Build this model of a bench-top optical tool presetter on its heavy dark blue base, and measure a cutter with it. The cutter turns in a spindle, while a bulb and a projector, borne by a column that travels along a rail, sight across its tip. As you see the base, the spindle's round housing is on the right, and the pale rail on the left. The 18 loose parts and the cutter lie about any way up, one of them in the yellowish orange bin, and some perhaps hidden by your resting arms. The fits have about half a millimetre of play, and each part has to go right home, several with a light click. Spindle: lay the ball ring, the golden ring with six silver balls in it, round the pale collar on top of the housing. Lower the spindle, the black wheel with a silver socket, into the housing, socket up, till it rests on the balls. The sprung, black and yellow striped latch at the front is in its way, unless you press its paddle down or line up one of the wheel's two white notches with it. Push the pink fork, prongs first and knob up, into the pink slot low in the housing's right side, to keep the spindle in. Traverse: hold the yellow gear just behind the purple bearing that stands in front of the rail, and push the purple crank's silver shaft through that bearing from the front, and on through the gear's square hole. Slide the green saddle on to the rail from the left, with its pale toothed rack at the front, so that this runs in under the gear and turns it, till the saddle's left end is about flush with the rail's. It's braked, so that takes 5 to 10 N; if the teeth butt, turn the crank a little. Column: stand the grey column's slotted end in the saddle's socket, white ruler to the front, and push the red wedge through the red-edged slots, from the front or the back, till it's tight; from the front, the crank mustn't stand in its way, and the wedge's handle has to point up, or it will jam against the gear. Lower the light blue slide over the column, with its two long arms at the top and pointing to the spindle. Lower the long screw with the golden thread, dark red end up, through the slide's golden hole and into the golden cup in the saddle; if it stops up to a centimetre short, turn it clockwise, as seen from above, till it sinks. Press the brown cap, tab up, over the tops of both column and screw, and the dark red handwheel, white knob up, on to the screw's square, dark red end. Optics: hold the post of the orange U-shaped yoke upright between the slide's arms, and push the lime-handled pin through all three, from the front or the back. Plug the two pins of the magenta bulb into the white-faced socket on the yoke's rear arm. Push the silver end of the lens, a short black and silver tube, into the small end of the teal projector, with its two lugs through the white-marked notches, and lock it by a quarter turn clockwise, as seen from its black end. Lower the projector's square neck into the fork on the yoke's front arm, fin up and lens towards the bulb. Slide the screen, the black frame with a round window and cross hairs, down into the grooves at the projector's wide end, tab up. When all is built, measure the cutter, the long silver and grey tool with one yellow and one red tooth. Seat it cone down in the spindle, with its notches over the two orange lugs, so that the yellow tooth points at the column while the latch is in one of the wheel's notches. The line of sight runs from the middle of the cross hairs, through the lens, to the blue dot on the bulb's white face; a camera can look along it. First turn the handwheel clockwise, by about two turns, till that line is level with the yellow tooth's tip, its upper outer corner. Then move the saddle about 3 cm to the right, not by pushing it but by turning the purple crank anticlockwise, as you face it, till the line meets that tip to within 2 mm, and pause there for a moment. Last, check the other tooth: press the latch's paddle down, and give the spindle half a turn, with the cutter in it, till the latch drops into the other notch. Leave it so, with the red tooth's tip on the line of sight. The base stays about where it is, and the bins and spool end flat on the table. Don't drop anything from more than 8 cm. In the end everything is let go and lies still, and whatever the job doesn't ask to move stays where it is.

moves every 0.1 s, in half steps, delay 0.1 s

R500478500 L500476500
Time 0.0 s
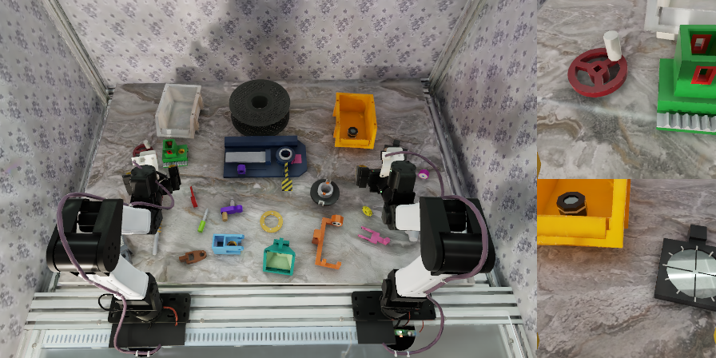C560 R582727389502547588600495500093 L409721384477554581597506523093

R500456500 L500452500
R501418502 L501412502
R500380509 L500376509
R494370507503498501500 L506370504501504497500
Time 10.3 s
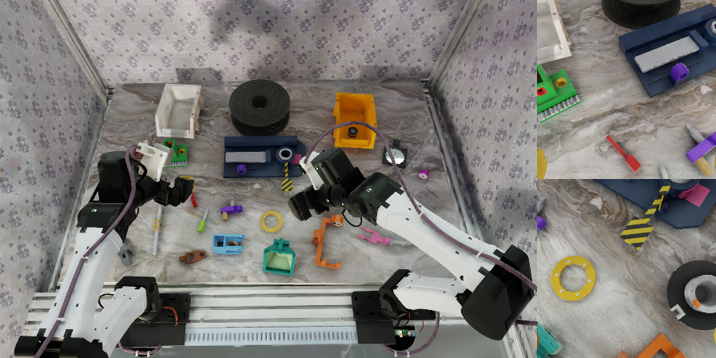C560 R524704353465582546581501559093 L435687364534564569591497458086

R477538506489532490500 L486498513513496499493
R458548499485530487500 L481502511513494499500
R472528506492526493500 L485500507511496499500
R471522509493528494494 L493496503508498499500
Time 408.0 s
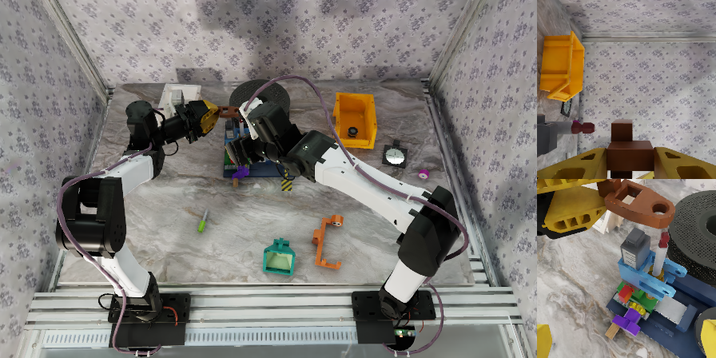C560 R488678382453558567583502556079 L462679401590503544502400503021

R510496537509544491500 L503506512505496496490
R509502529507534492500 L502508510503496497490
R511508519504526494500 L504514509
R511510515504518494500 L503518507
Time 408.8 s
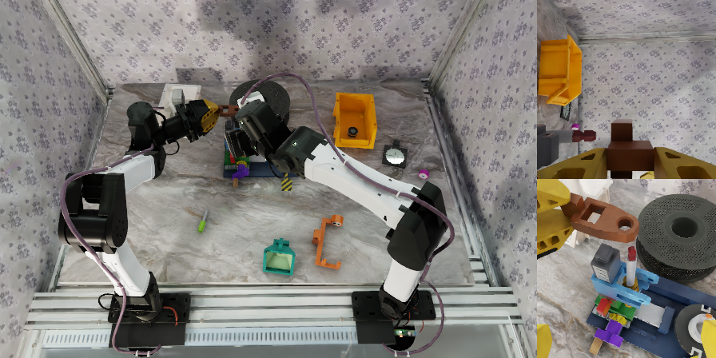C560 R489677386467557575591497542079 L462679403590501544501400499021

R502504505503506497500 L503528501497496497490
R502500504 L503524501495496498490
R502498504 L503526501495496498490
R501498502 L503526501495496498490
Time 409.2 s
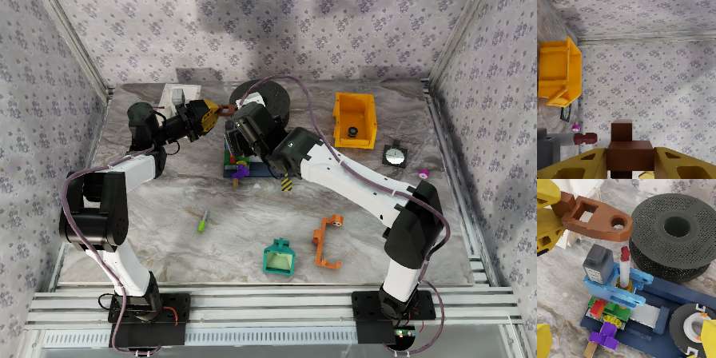C560 R489678386470557576592495539079 L462679403590500544501400498021

L503526501495496498490
L504524498495496498490
L504518498495496498490
L503506501
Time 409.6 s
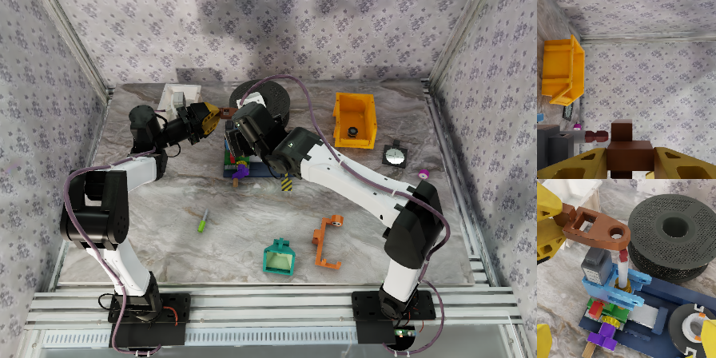C560 R490678386470557576592495539079 L463683402590501544500400501021

hold
hold
hold
hold
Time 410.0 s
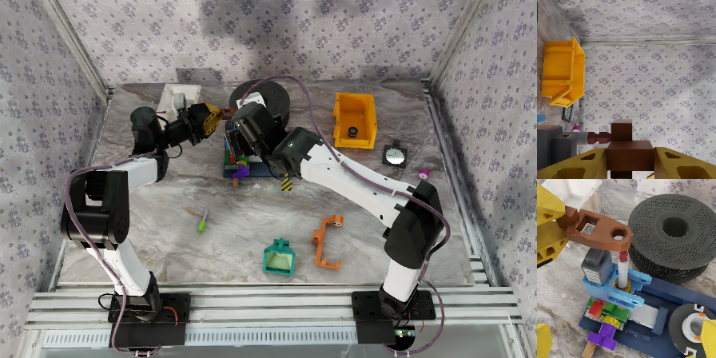C560 R490678386470557576592495539079 L463682402589500545500400501021

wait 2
L505502498
L511504495497502499490
L509504496
L505502498
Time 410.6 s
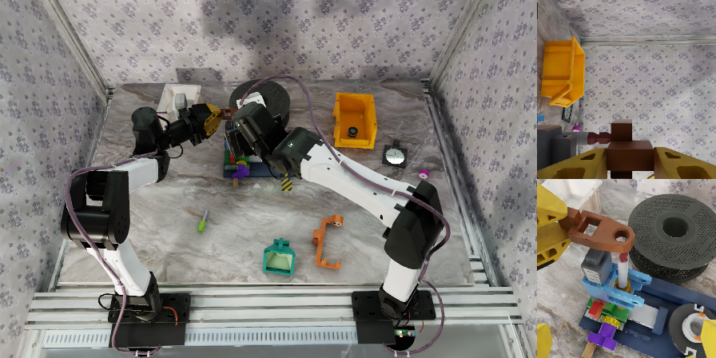C560 R490678386470557576592495539079 L464683402589501545500400501021

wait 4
L500504500
L500506500500502500490
L500508500
L500510500
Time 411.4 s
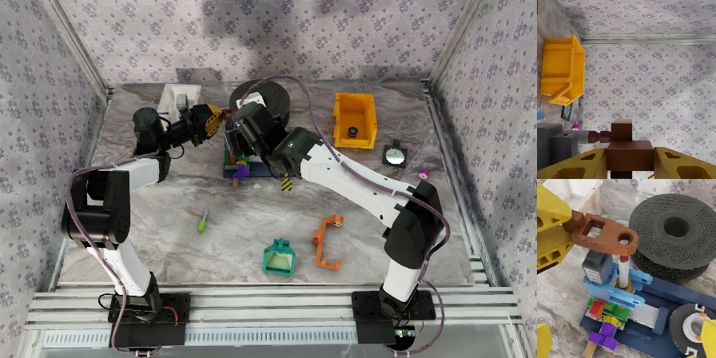C560 R489678386470557576592496540079 L464684402589501545500400502021

L497508499
L497506499
L497504497
L497502497
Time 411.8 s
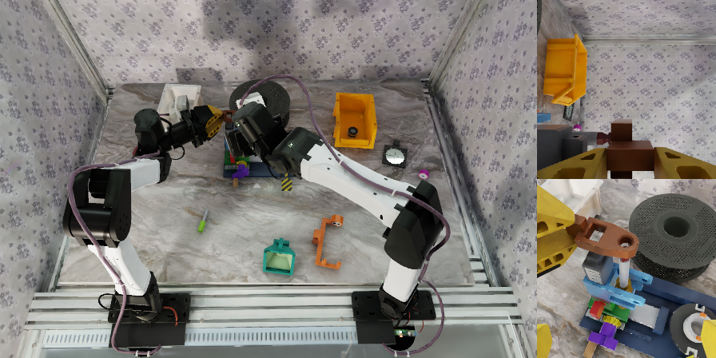C560 R489678386470557576592496540079 L464685402589501545500400502021

L497500497
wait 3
L497504499
L499506498
L499510498
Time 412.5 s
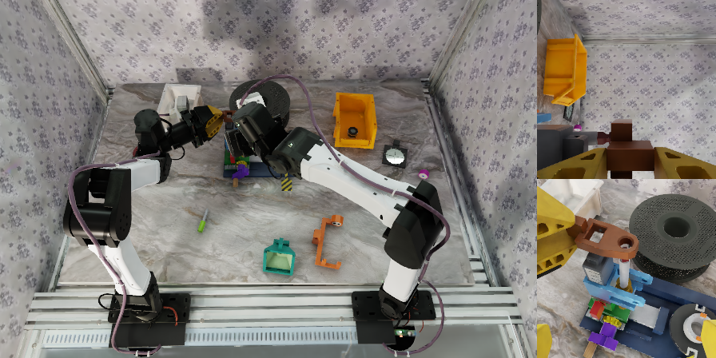C560 R489678386470557576592496540079 L464685402589500545500400502021

L499510498
L499508498
L499508498
L499504498
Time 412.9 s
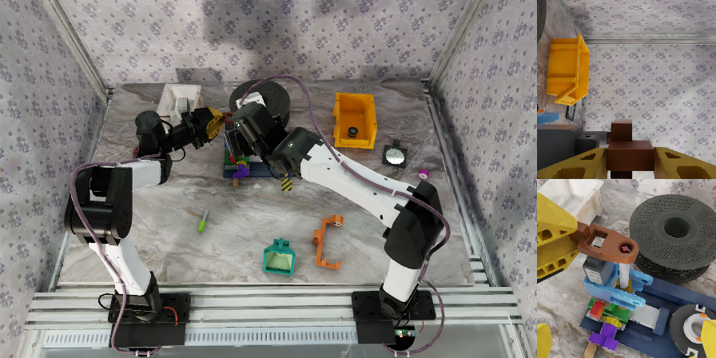C560 R489678386470557576592496540079 L464687402589501545500400502021

hold
hold
hold
hold
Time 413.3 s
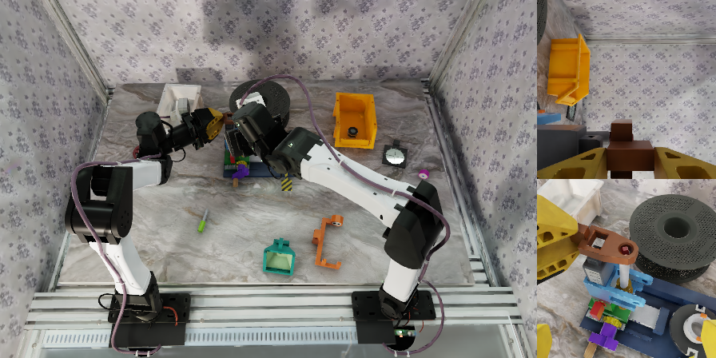C560 R489678386470557576592496540079 L464687402590500545500400502021

hold
L498504496501500502490
L496508495500500504490
L496508495
L495504498
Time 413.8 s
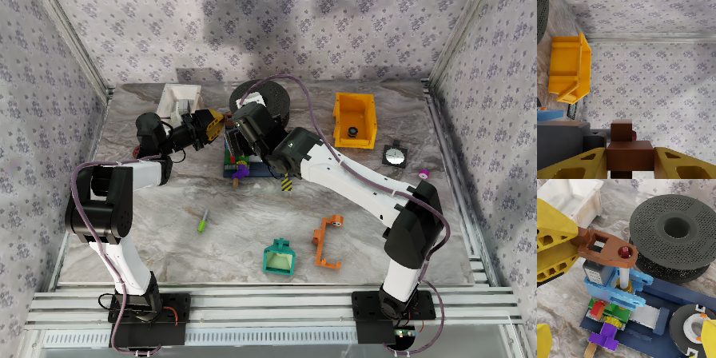C560 R489678386470557576592496540079 L464688402590501544500400502021

L496502500
L496502500
L496502500
L496502500
hold
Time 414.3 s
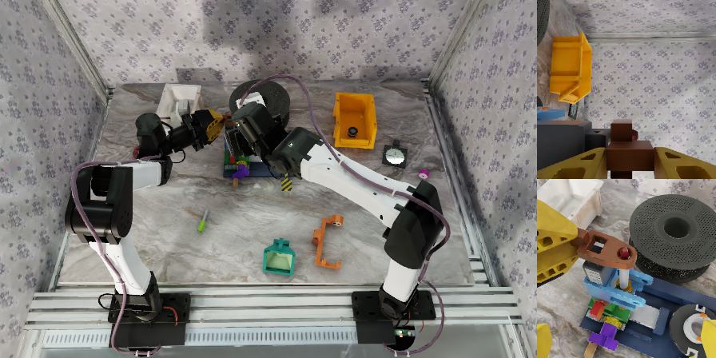C560 R489678386470557576592496540079 L464688402590501544501400501021

hold
hold
hold
L501494497
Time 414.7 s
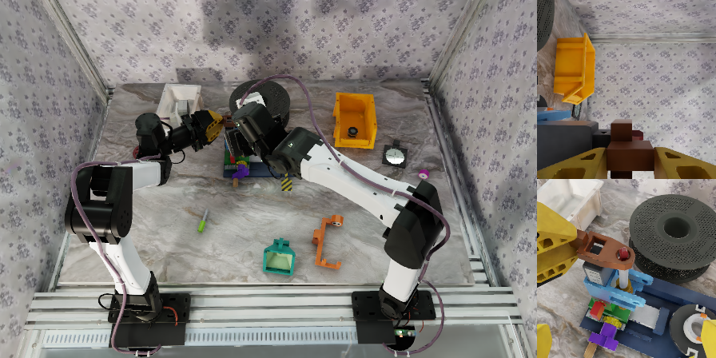C560 R489678386470557576592496540079 L463689402590502544502400502021

L501494497
L501494497
L499494498
L497494499502498499490
L497494499
L497494499
L498492501
L498492501
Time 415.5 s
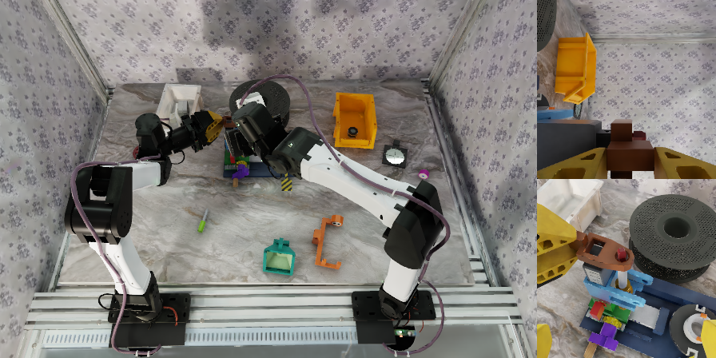C560 R489678386470557576592496540079 L463689402590503544502400503021

L498490501
L498492501
L498492501
L498494501
L499494503
L501496502
L501496502
L500496500
L500496500
L500496500
L500496500
L500496500
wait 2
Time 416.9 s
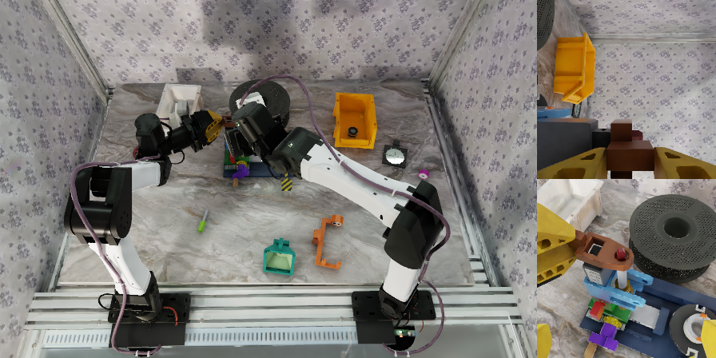C560 R489678386470557576592496540079 L463689401590502544501400502021

hold
hold
L500502500
L500506500
L500510500
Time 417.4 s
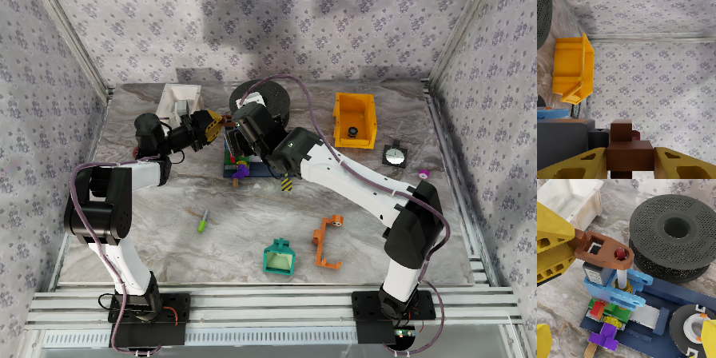C560 R489678386470557576592496540079 L463688401590502544501400501021

L501512502
L501514502
L499514503
L501514502
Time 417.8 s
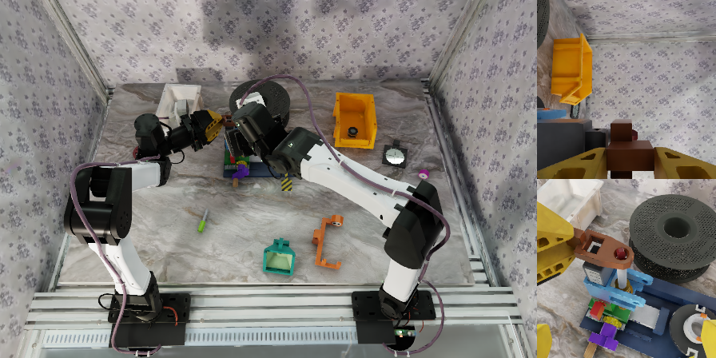C560 R489678386470557576592496540079 L463688401590501544501400500021

L501516502
L501516502
L499516503
L499514503
L501514502
L499514503
L499514503
L501512502
L499510503
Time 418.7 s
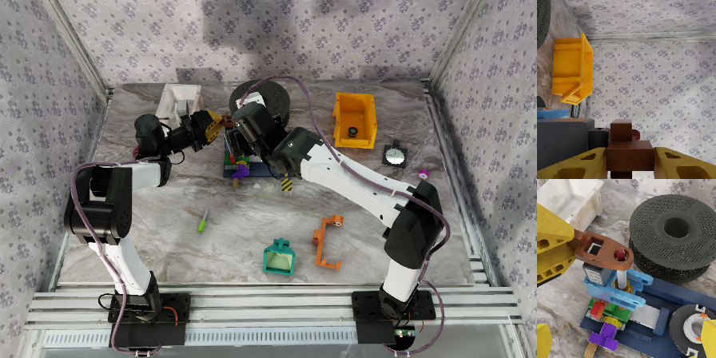C560 R489678386470557576592496540079 L463689401590501544501400501021

L501504502
L500502500
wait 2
L500502500
L500504500
L500506500
L500508500
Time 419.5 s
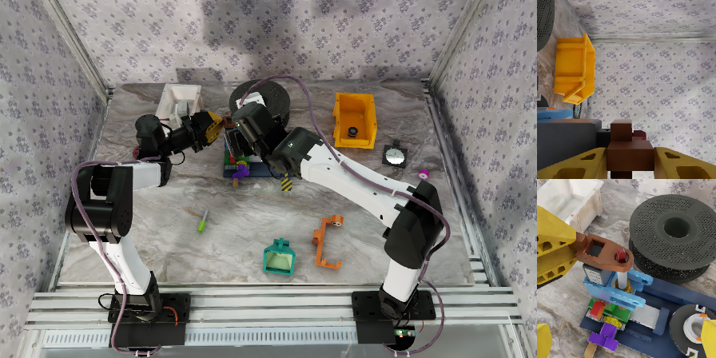C560 R489678386470557576592496540079 L463690401590502544501400501021

L500508500
L500506500
L500504500
L500504500
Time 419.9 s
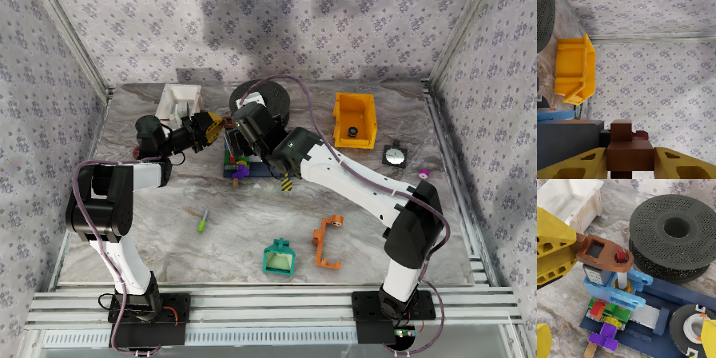C560 R489678386470557576592496540079 L463690402590501544501400500021

L500504500
L500504500
L500504500
hold
L500504500
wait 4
L500508500
L500512500
L500514500
L500518500
L500518500
L502518499
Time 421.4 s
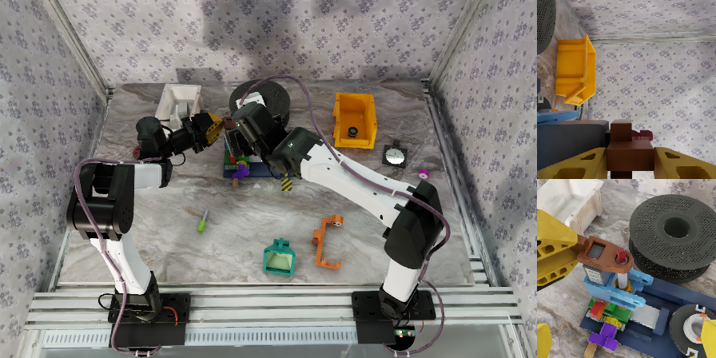C560 R489678386470557576592496540079 L463692402590501544501400500021

L500514500
L500516500
L500516500
L500516500
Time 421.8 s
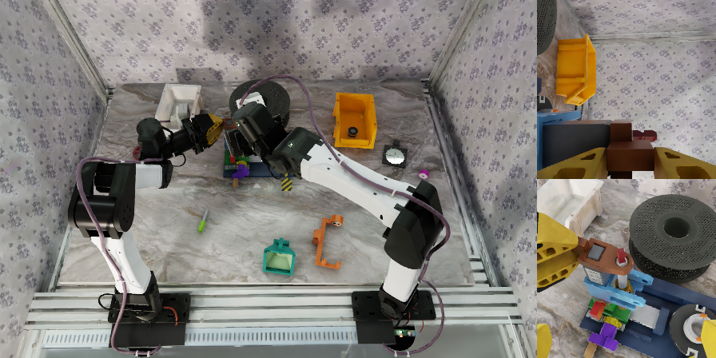C560 R489678386470557576592496540079 L463692402590500544501400499021

L500516500
L500516500
L500516500
L500516500
L500516500
L500516500
L500516500
L500516500
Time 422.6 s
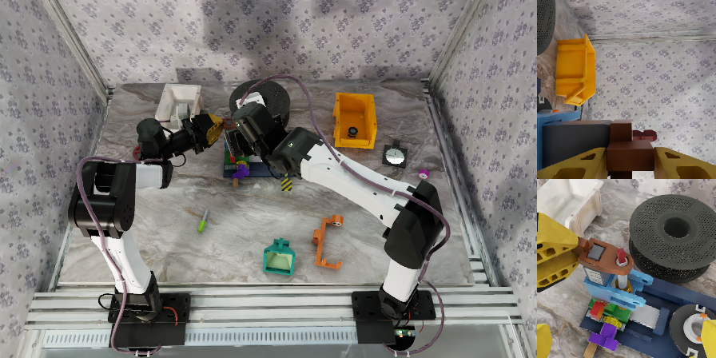C560 R489678386470557576592496540079 L463692402590500544501400498021

L500514500
L500514500
L500514500
L500514500
L500508500
L499502503495498502490
L499502503495498502525
L499500503495498502525
L499496503496500502517
L501480502
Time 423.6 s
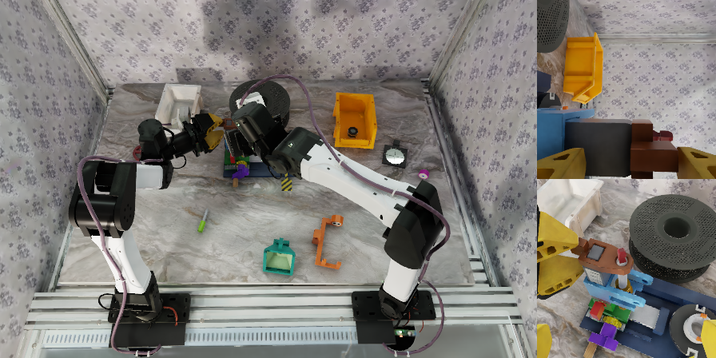C560 R489678386470557576592496540079 L463695401590503544502400503045

L501478502
L501478502
L495478498508500499500
L490478493510502498500
L482478489510502498500
L472478482510502498500
L465478476510500498500
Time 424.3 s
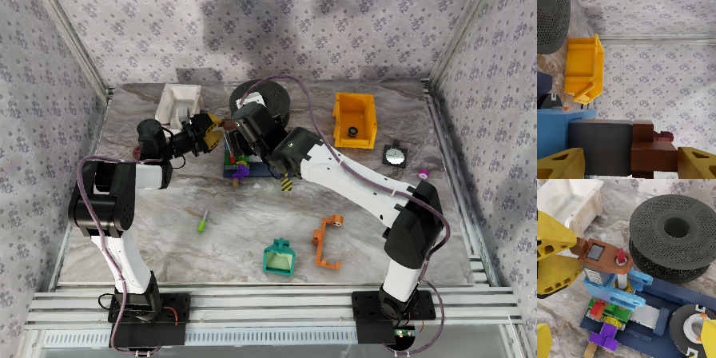C560 R489678386470557576592496540079 L461695401589503545502400503045

L460478470510502498500
L469478475507502501506
L480474480510502502506
L498456486518504505510
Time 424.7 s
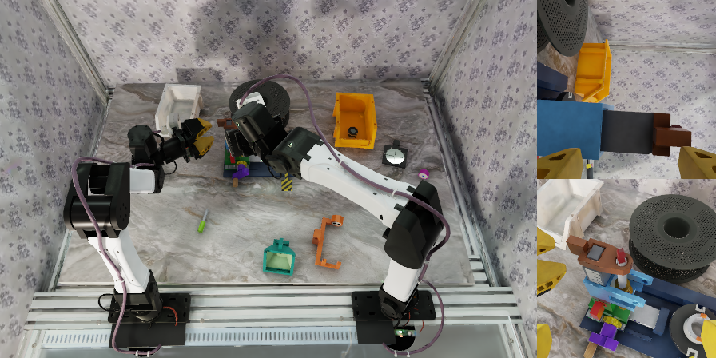C560 R489678386470557576592496540079 L455699400588506548502400509051

L501450484520506506507
L498446486521504508510
L497446488523504507507
L493448490521502508510
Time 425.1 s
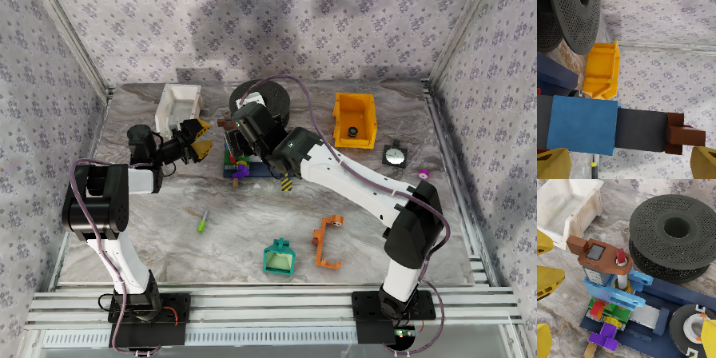C560 R489678386470557576592496540079 L454700399587509548505401510064

L492450493522502510507
L490448493522502510510
L489446496523500512507
L488446499523500512510
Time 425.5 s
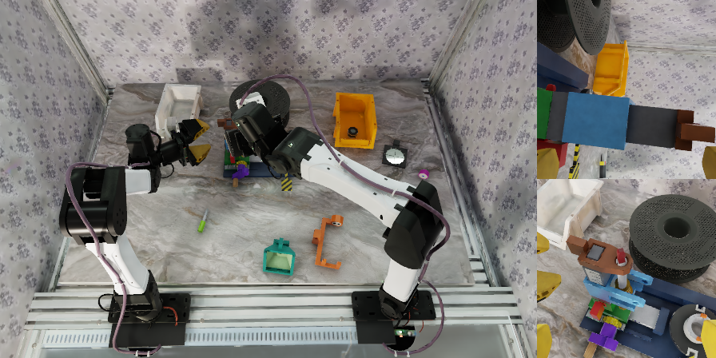C560 R489678386470557576592496540079 L453702398587514548509401513076

L487446501524498513507
L485446505525496515500
L482446508525496515500
L479446512524496518500
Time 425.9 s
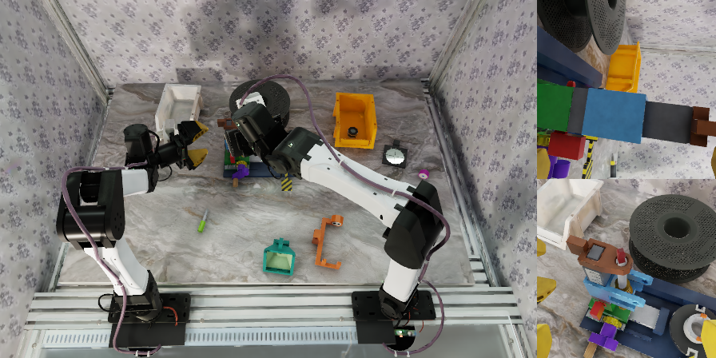C560 R489678386470557576592496540079 L451704396585521549515402515083

L478444514524494520500
L474442516524494524500
L471442518525494526500
L465446520524492529500
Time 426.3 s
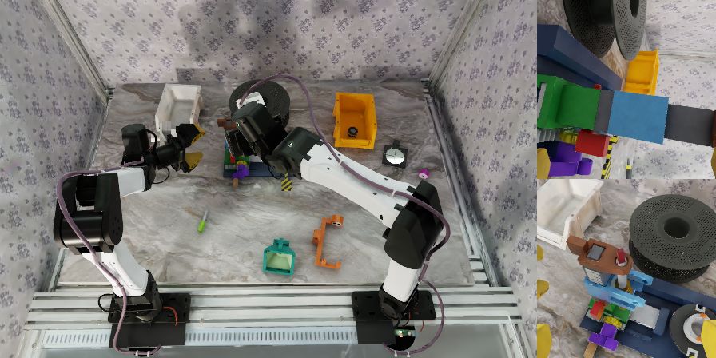C560 R489678386470557576592496540079 L446707396580532551526405518083

L462454522523490531500
L455460521520488539500
L449462523520486544500
L444464526520486548500
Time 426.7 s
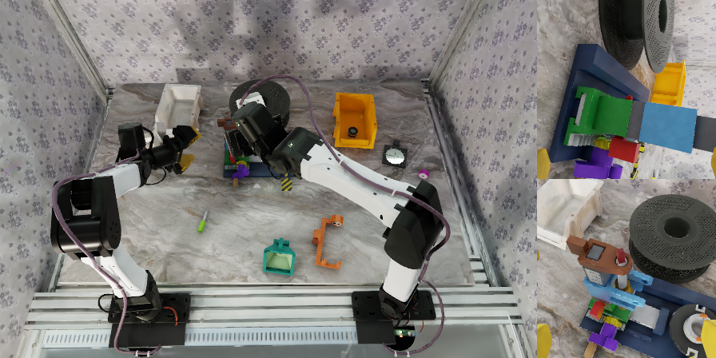C560 R489678386470557576592496540079 L441711396572545553539411522083

L439466526519484551500
L438468528517484552500
L438468528517484552500
L435466532517484552500
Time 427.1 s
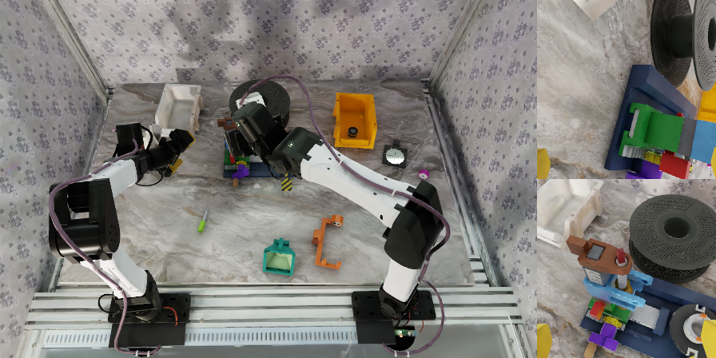C560 R489678386470557576592496540079 L431717395553565554560426531083

L434464534518484553500
L432462538518482553500
L432462540518482553500
L433464541518482553500
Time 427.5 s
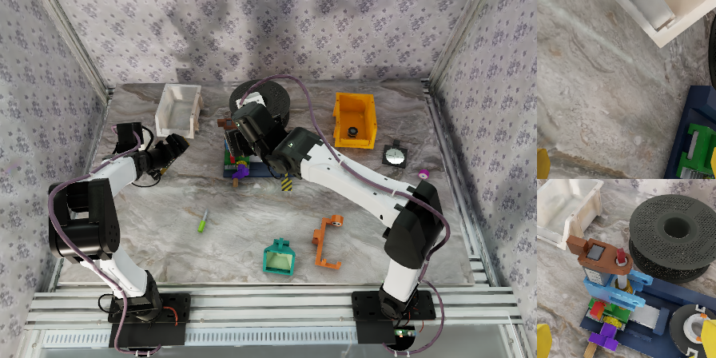C560 R489678386470557576592496540079 L423720395534577554572442538083

L434466543518482553500
L437470546515482552500
L438474548515482552500
L438482548512482551500
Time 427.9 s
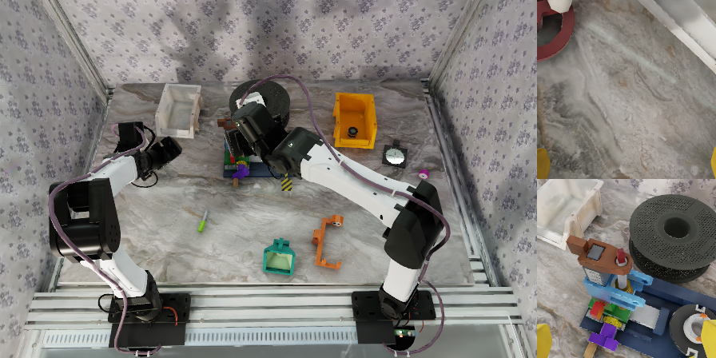C560 R489678386470557576592496540079 L413723395509584554581462545083

L439484545512482551500
L456470549516488539500
L460462553520488535500
L465456558524490533500
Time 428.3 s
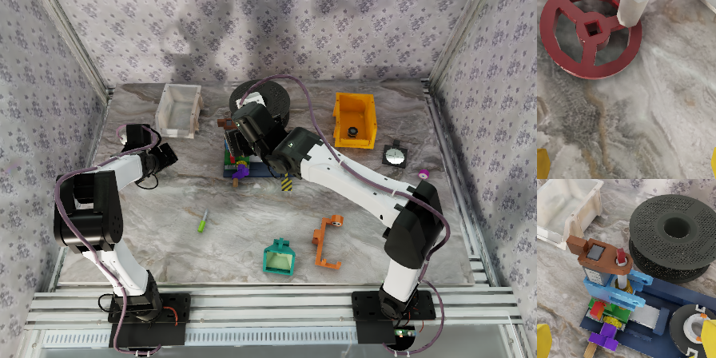C560 R489678386470557576592496540079 L406728393487587547584485552083

L467458557523490531500
L476454559526492523500
L482450561527494521500
L483446563529494520500
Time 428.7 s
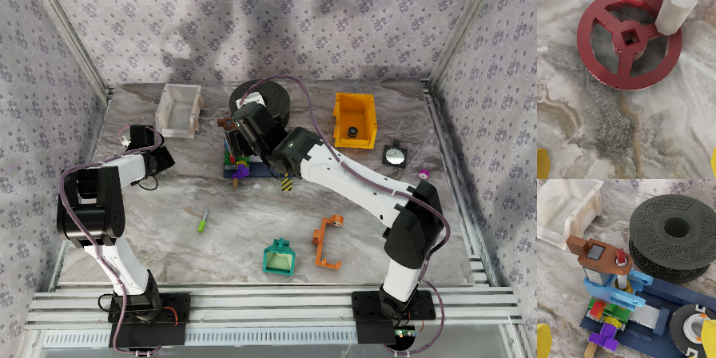C560 R489678386470557576592496540079 L402730393477587543584495555083

L485448564529494520500
L484452562528494518500
L484452562528494518500
L487450563529494515500
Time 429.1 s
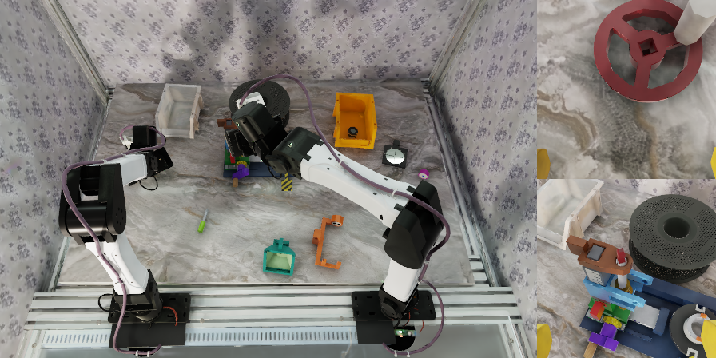C560 R489678386470557576592496540079 L399731393470586542583502556083

L493446562530496513500
L498444563530498508500
L501442561531498506500
L503444560531500506500
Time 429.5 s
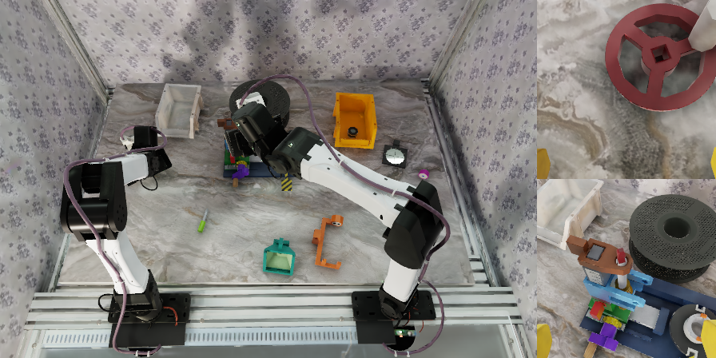C560 R489678386470557576592496540079 L398731393466585541582505557083

L503444560530500504500
L505446559530500504500
L504450553528500503500
L502462539522498501500
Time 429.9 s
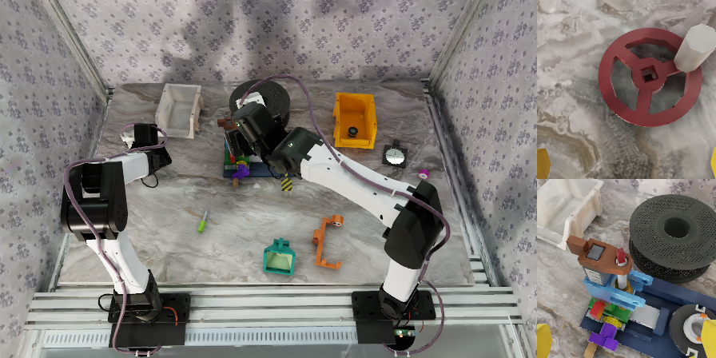C560 R489678386470557576592496540079 L399728397465581547582502557083

L500474524516498501500
L498484514509498500500
L500490509506498499500
L500494504
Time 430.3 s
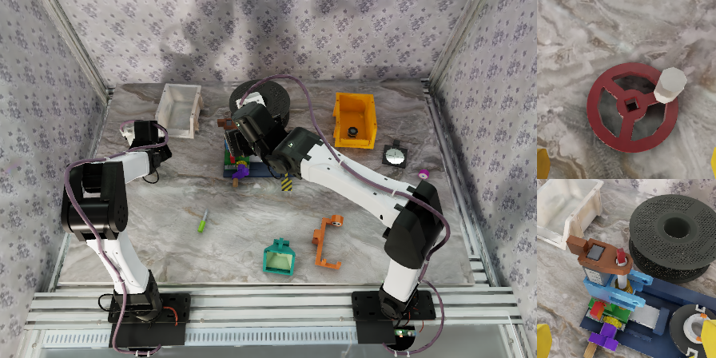C560 R489678386470557576592496540079 L399725400464578551582500557083

hold
hold
hold
L493514510502496499500
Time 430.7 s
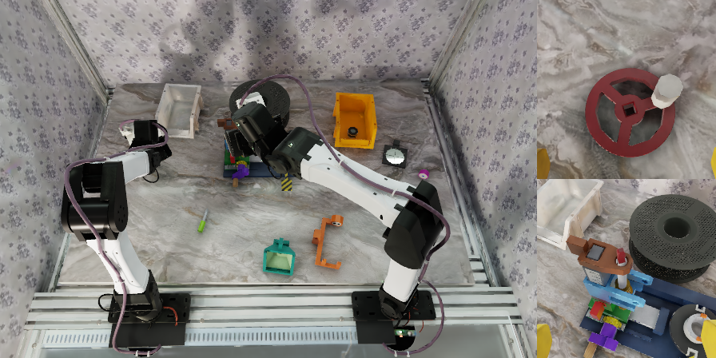C560 R489678386470557576592496540079 L399725401464578552582499558083

L486526517503494501500
L485530520503494501500
L481538517
L481536515
